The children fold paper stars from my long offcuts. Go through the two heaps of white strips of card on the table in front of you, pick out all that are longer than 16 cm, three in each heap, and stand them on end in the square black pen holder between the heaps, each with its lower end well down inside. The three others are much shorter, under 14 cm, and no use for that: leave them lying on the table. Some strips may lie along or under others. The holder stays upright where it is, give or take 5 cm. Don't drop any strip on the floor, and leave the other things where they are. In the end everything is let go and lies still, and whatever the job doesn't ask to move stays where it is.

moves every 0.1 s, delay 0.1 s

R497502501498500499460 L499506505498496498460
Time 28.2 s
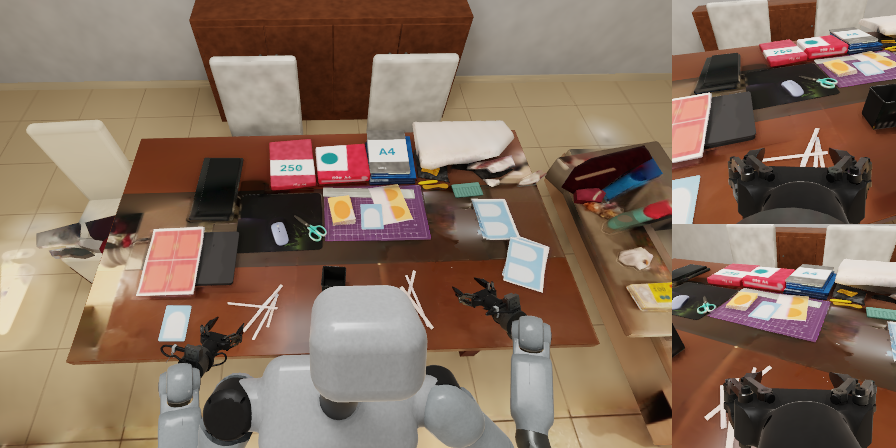C557 R613807388468560574592502539091e617763243 L417801353519559579597499477089e420758210

R494503502495499498460 L497511509495492497460
R485505504493498496460e521482512 L497517516493486494460e458493515
R479507507491497494470e527476518 L496521521491482493467e423472524
R472512505488495493482 L497530518486481492479e417474538
R472510507489496493492 L496531518485480492490e434493549
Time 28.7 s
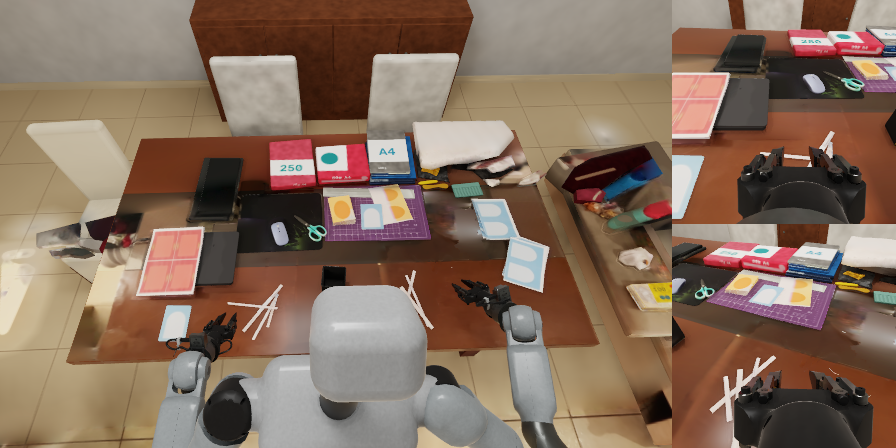C557 R607811390471571564592501539034e626753251 L414809361506567574599487504028e406759220

R471512506489496493500 L495528519486480492500e455512554
R470516504488495492500 L495524521487480492500e476527553
R470517504488494492500e528439562 L496519522489481492500
R470516504488494493500 L495516522490482493500
R472516505489495493500 L496516520490481493500e491520551
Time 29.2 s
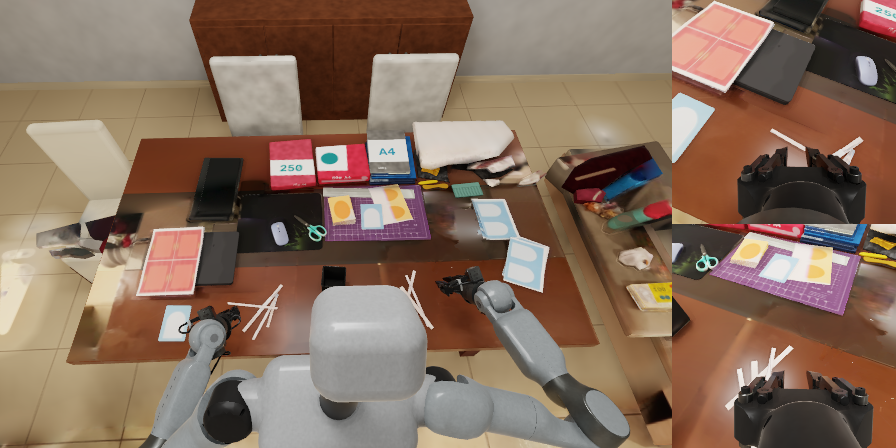C557 R592818393476585547590501543032e640725276 L411821370493583555588479543026e391767245

R475514508490496492500 L496515520490481492500e485510552
R477514507489495491500 L494516517489482493500
R477517505489495491500 L494516517490481493500
R477520505489495492500 L496516516490480492500e498507545
R476520505489495493500e457466575 L497516515489480492500e493500544
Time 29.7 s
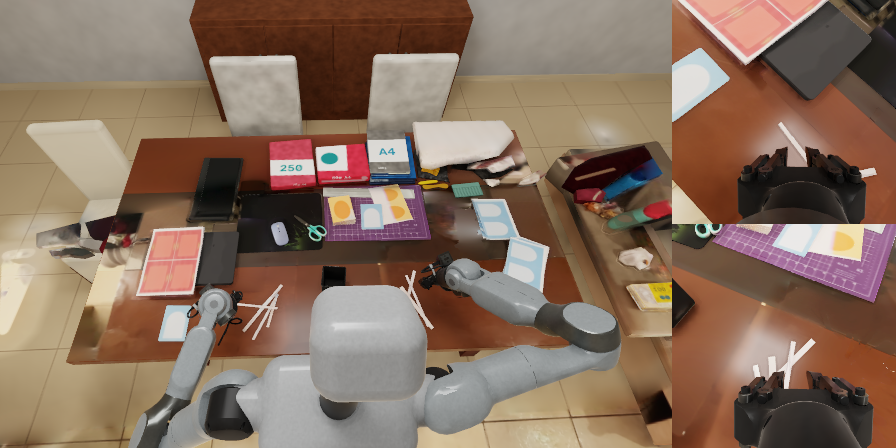C557 R580825397484594530589500546032e634699314 L410829379490593535562478575026e389775269

R478521506489496493500e451471571 L493516512489481494500
R482522505488495491500 L497517510489481493500
R484524504489496492500 L494517507488481493500e475469539
R483524506490496493500 L492517507488481494500e482473536
R488524503490497494500e448497544 L493517504490483495500
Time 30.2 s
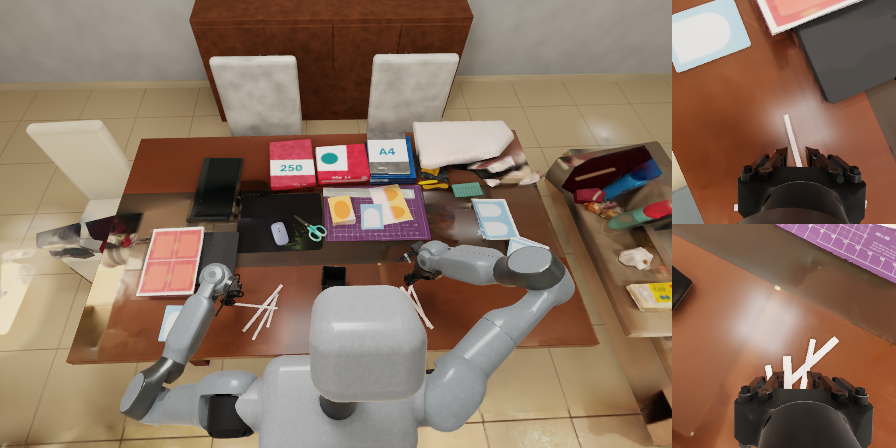C557 R572836399495599510587500550032e614691342 L408837383495599512529490595026e382768288

R491522503491497495500e447496539 L496516502491485495500
R500516502494497495500 L498513500493488496500e496490516
R500513501496498496500 L497509501495492498500
R500508499497499498500e480499511 L497505500498496499500
R499503499e485495507 L500502500
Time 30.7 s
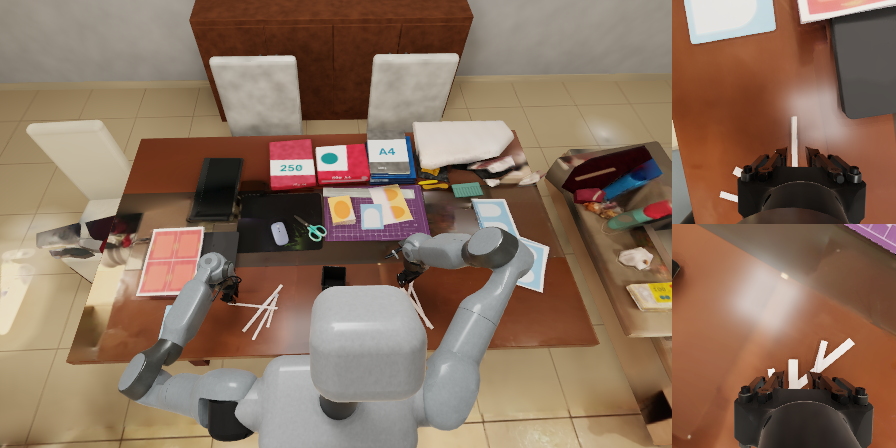C557 R569844399499600499585501552032e598692354 L407842384500600501511499599026e380764296

R502500501
R500499502
hold
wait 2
R500507501 L500508499
R500514501 L499515498
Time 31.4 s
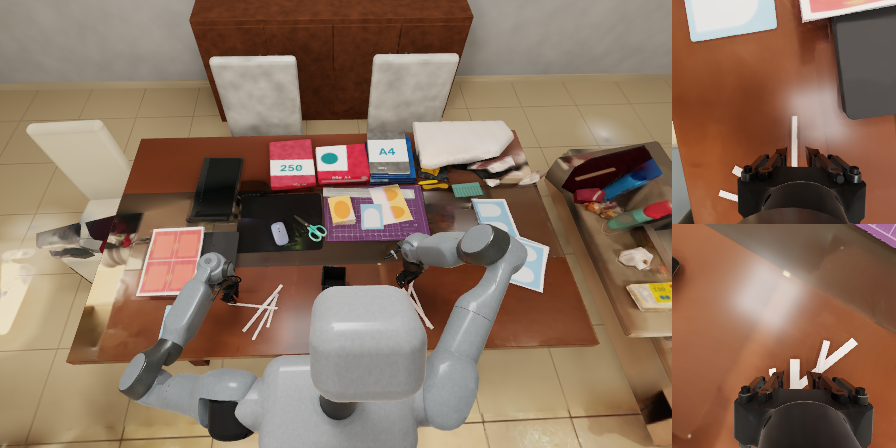C557 R569844400500600499585500552032e594691357 L408843384501600502510498599026e380764297

R500518498e482506511 L499518497e497495503
R499518497e478504512 L500518497e496493505
R502512497 L498511498
R501508497 L499506499
R500505498e487499505 L500503501
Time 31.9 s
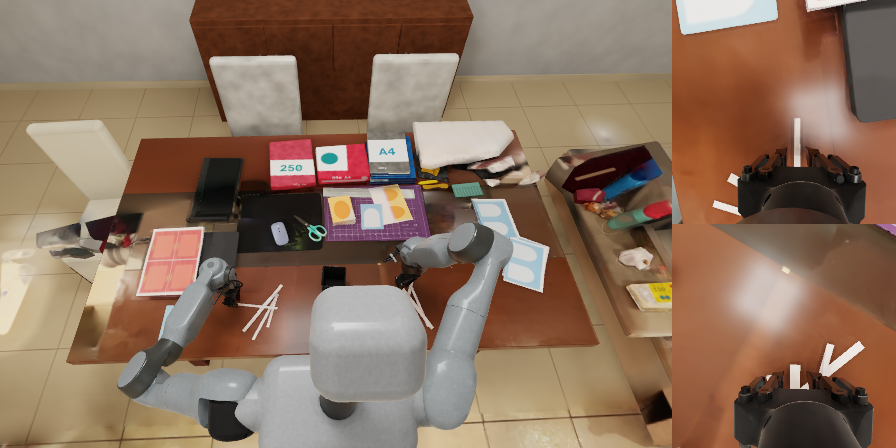C557 R569851400500600499585500553032e589693360 L407850383500600501510499599026e380763297

R501504499e484497506 L500503501e497493505
R502503499 L501503500e496492505
R501502501 L498502500
hold
Re493498502
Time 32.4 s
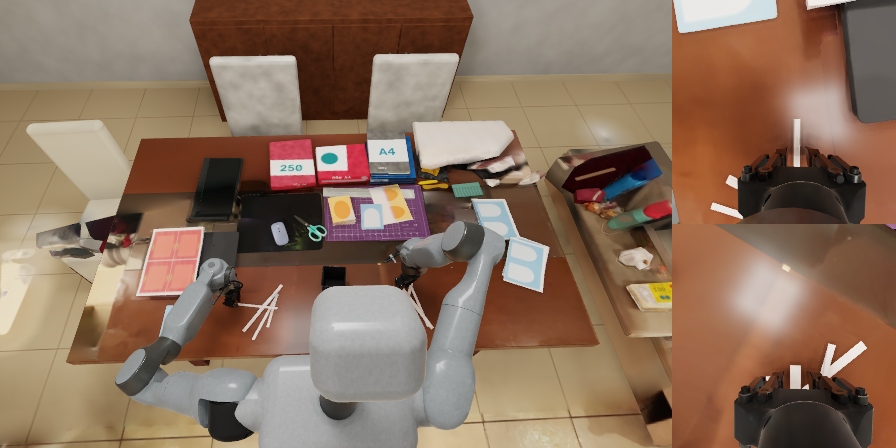C557 R569852400500600499585500553032e585693361 L407851383500600501510499599026e379761298

R500501498e493498502
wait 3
R500501499 L500501500
R500502499
hold
Re494499502
Re494499502
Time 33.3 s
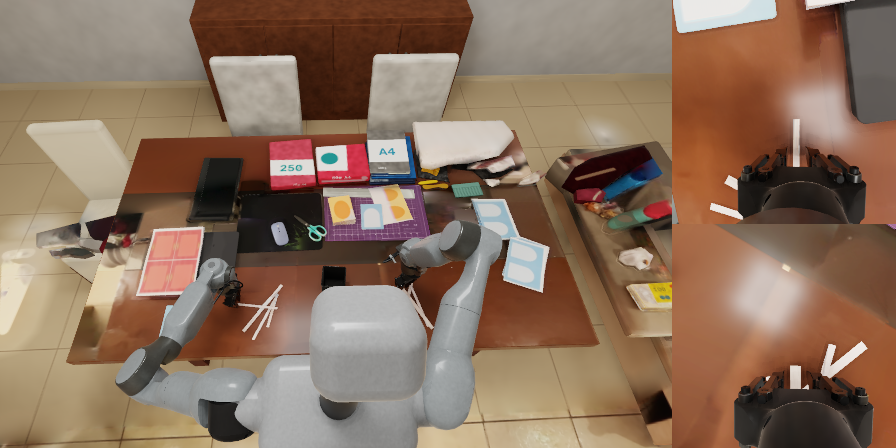C557 R569852399500600499585501552032e583693362 L407851383500600501510499599026e379761298

hold
hold
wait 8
R501502500500499500490 L500501500
R501503500500499500490 L500502500
R501503499500500500472
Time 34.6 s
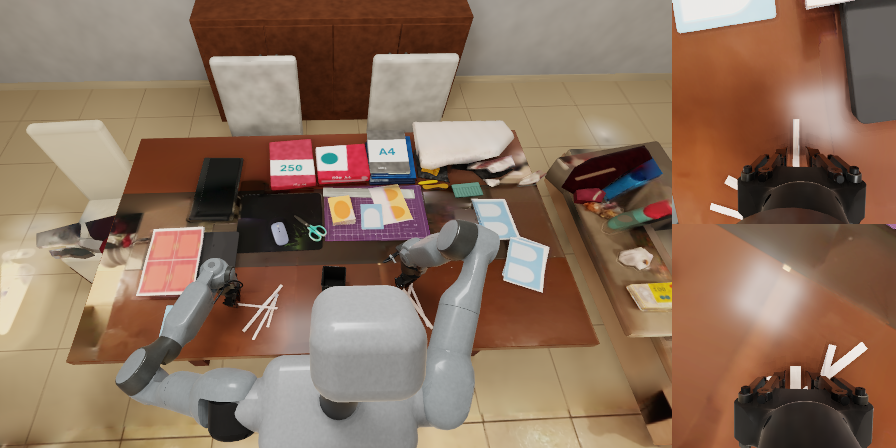C557 R569852400500600499585501553024e582692362 L407851384501600501510499599026e379761298

R500501499500500500477
R500489500503500502488e500486496 L500502499
R500478501505501504489e508476490 L500502499e497495503
R497459503510502509489 Le497494503
R493446507516503513490 L499502498
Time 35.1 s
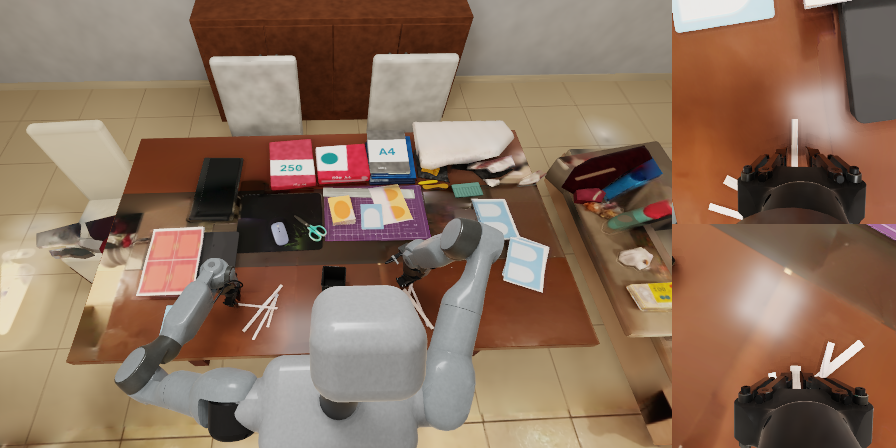C557 R568845400493599507585502553013e587685357 L408851384501600501510498599026e378761298

R488441506515504513490 L499502498
R481442507514504513490 L499502498
R474445512514503512490e540478459 L499502498
R471448511513502512490e537486461 L499502498
R462449513513502513490 L499502498
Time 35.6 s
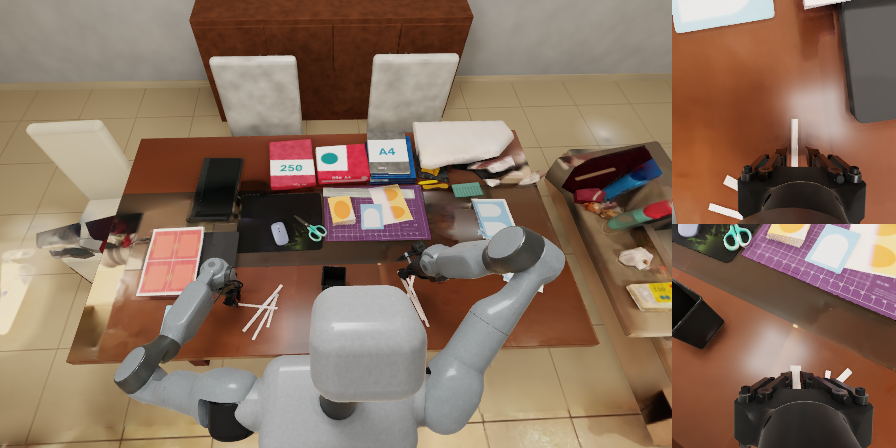C557 R558818404474591533587507549013e603670340 L408851384501600501510498599026e378760299

R462451513513502511490 L499502498
R458454512512502510490 L499502498
R457456512512502510490 L499502498
R454458513512501511490e513506491 L499502498
R453461512511501511490e512510497 L499502498
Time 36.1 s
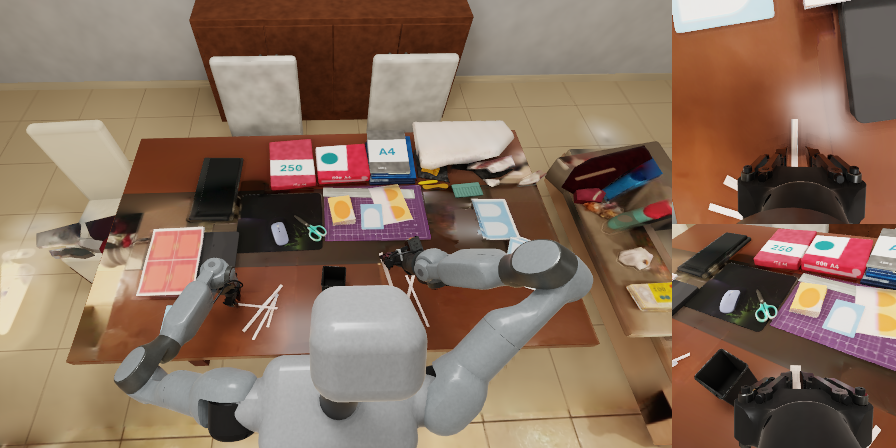C557 R538796411461575553587512548013e610668332 L408851384501600501510498599026e378760299

R450464512512501511490 L499502498
R449468509512501511490 L499502498
R447474506513501511490 L499502498e497495503
R446476506514501512490 L499502498e497495503
R453486499512500512490e490530529 L499502498
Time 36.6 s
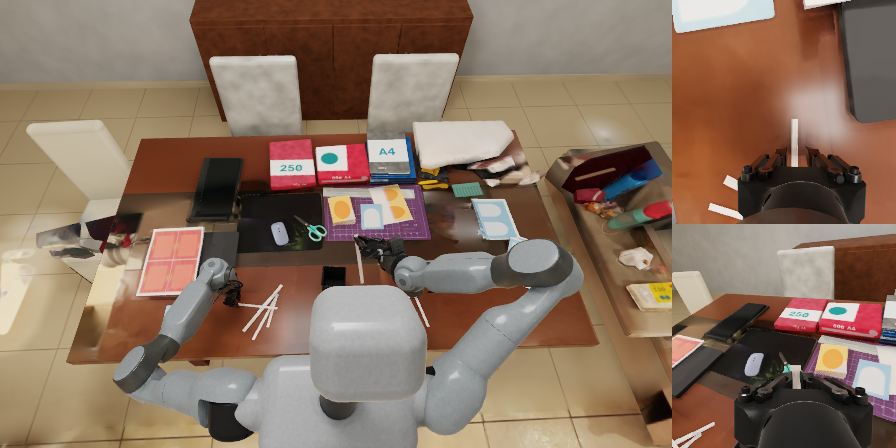C557 R514778419451550572586517547013e609674338 L408851384501600501510498599026e378759299

R462493496512500511490e494538528 L499502498
R477500494508501509490 L499502498
R486505492505500506490 L499502498
R493503495503500503490e504519505 L499502498
R496504496e508514500 L499502498
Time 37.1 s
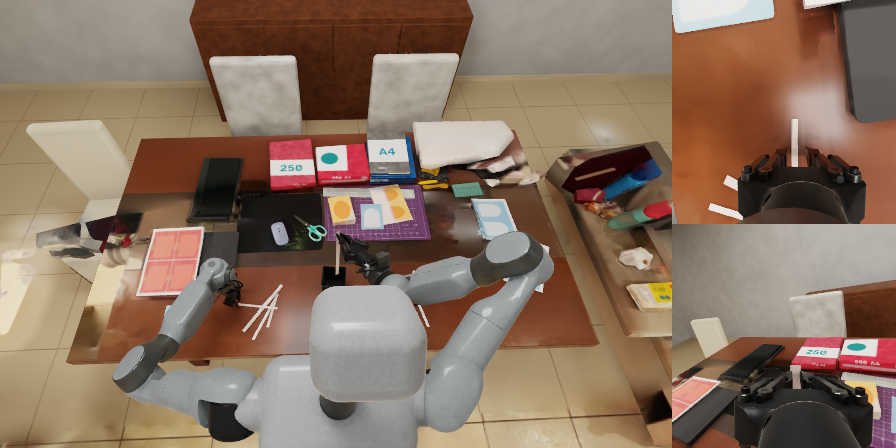C557 R503776417446532578584520550013e606685347 L408851384501600501510498599026e378759299

L499502498
R499498500 L499502498
R499498500 L499502498
R499498500 L499502498
L499502498
L499502498
L499502498
L499502498
L499502498
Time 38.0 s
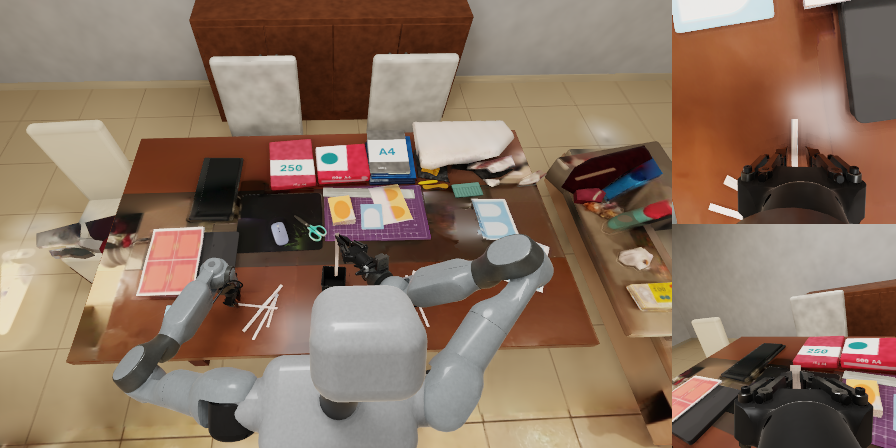C557 R503776417446531578584521549013e607690348 L408851384501600501510498599026e378759299

L499502498
L499502498
R500509499 L499502498499500500489
R500518498 L499503498499500500489
R502534497e506535506 L500503499500500501477
R502544495e508547506 L500502499500500501482
R506550495 L500494499500500505492
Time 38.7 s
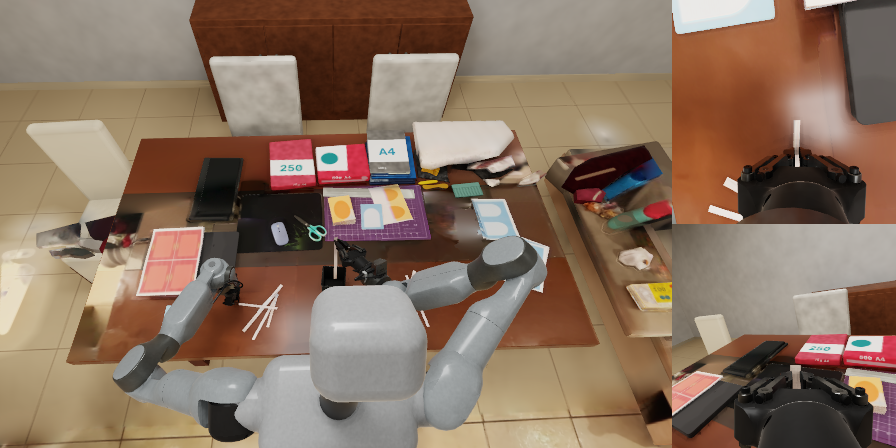C557 R502786416446530578584521550013e608699350 L407852384500600501510499599007e378759300

R504550495 L500487499500500509493
R501543494e503541501 L502473501502501516493
R501536494e510540494 L502462503504501522493
R505523499 L500460504504502522493e490457537
R504516500 L492462504503502523493e489431552
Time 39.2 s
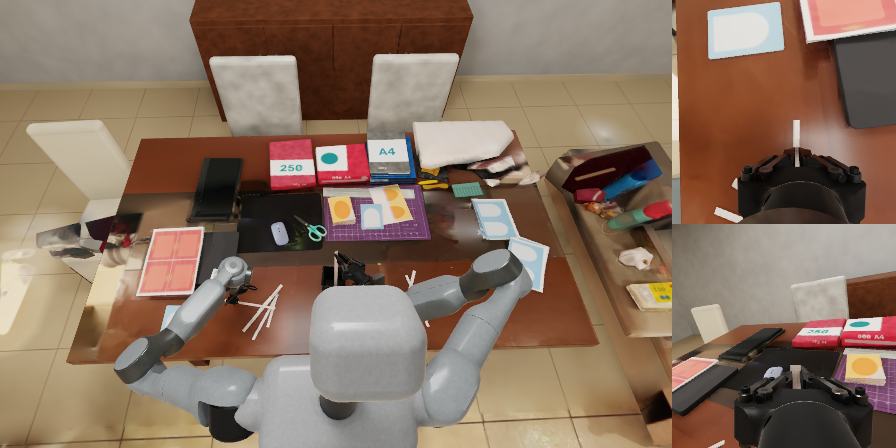C557 R503804414446531578584522550013e609716351 L407840383470595504510499600007e377752306

R501507500e511518490 L467465507503503523493e490436538
R500503500e515519486 L454468509504505521493e492452519
R505501501499501501522 L471471514507512512493
R505500499499501500522 L499475517509520505493
R510498492497501498510e518504483 L517472519509523502493
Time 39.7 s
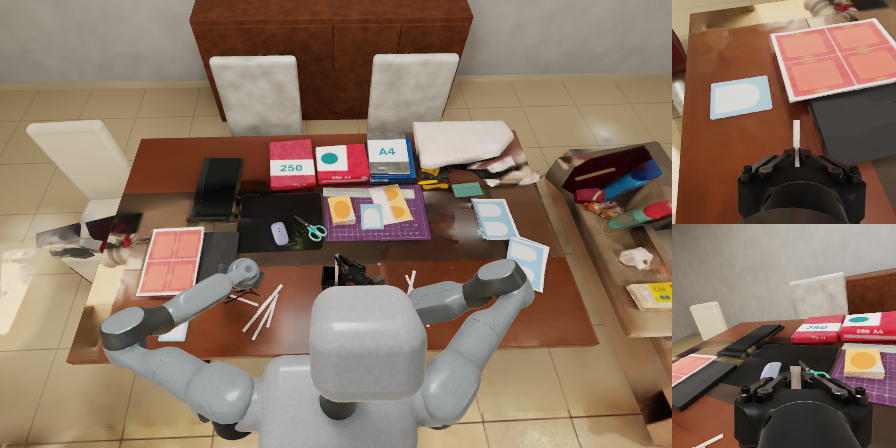C557 R503806413446532578584522549028e615721345 L394826390447582522528492596007e372732315

R513495485495500497500e525500476 L524471518509522502493
R528495478490502495500 L532468520510522502493
R538498473486502491500 L538468518509523503493
R543500479486502491500 L544467518509522503493
R547505487486503491500 L547468517509521502493
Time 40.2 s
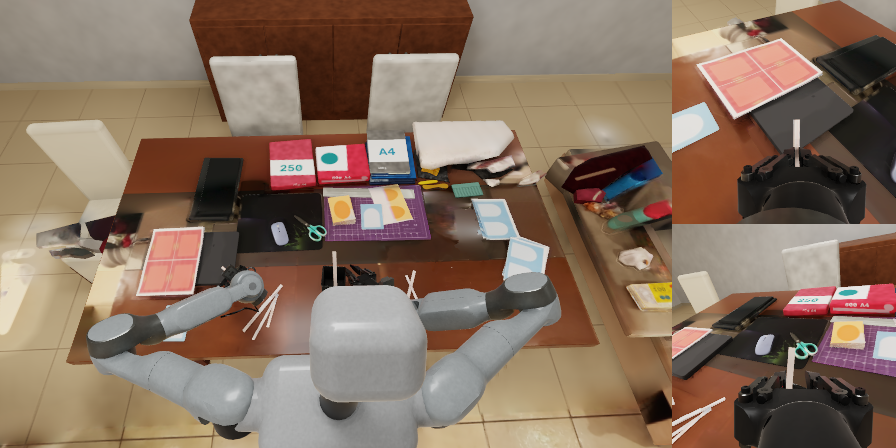C557 R516807400452554569587520545028e626716333 L411811400459573555565481574007e370729311

R549511493486503491500 L551469516509521502493
R548512497487503492500 L552471515508520502493
R549515501488503492500 L554473513508519502493
R549517503488502492500 L553473513508518502493e506508510
R549518503488502491500 L555476511508518502493e507510511
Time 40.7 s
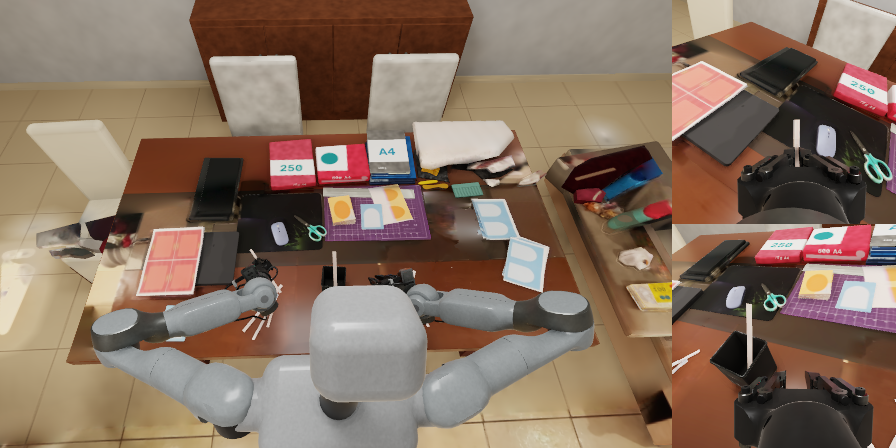C557 R539817395463578551590517539028e634709319 L437797408480562576588477542007e372729316

R549518503488503491500 L555476511508518501493
R547519502488503492500 L556479509507518502493
R548520502488502491500 L555478509508518502493
R548521501487502491500 L556481507508518502493e511511514
R545521500486502491500 L555482507508518503493e512513513
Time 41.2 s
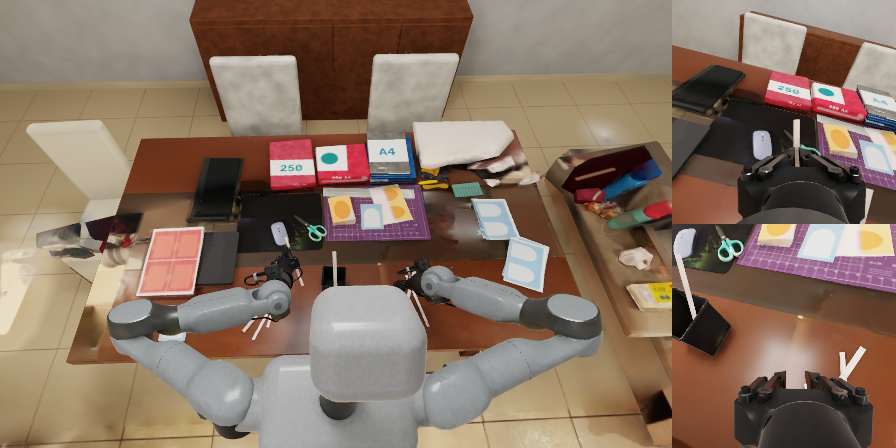C557 R563828393478593531594511533028e634706319 L467787413506549587597477506007e377732324

R542523499485501489500 L556486505508520502493
R539526499485501489500 L555487505509520502493
R528526499486501490500e469482545 L545493502508518503493
R520527498487501490500e462481550 L539494501508517503493e506509504
R513519502491499491500 L524497501506512502493e503509500
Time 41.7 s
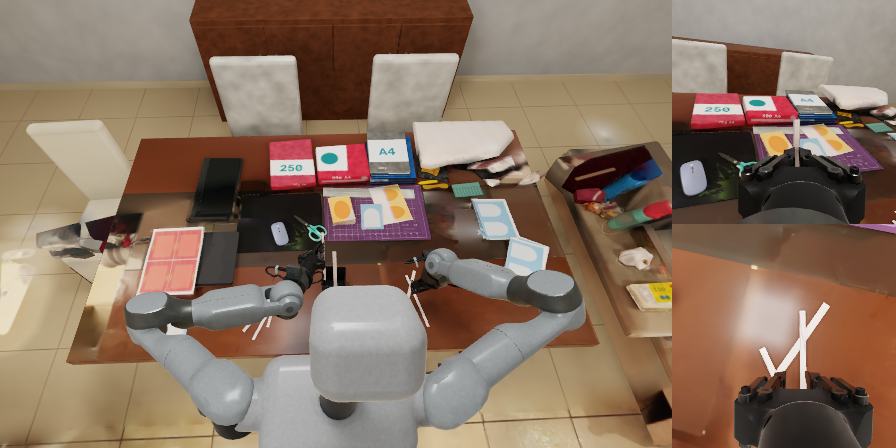C557 R580840390495600505596504528028e626702332 L495782414536537585593484467007e382736329

R506514504494499494500 L516499500503507500493
R503509500496499497500e481494519 L506497501502503500493
R501504500e488493511 L501498501
R503500502 L499498501
R501499503 L498498501
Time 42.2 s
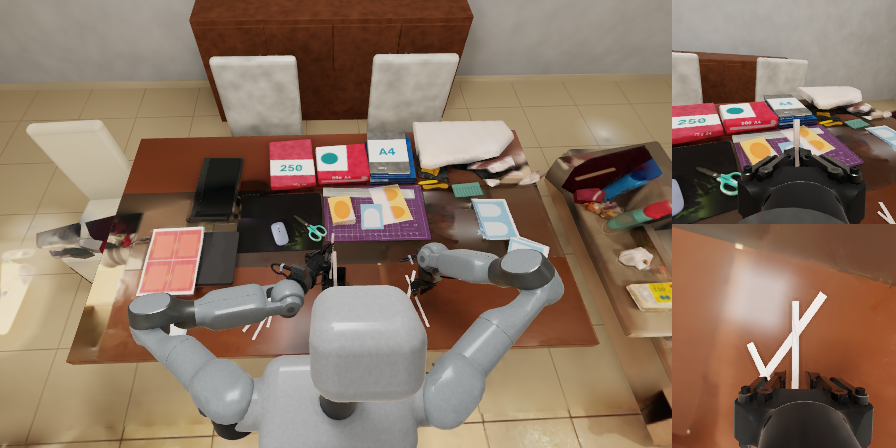C557 R581844390500600498596501529028e617699342 L499783414542535584591485461007e383738330

R501499502 L498498501
R501499502 L499497501
L499497501
L499498501
L500498501
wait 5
R500508500 L500513498
R499515500 L499525497
